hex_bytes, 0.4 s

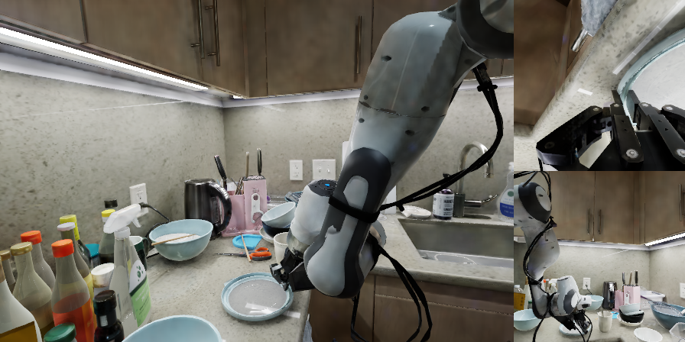R 70 412 620, -18 88 43, -96 -7 -26, 13. Camera 585, -1 16 99, 100 4 0

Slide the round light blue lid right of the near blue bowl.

7FF80180A8108037F9FFF
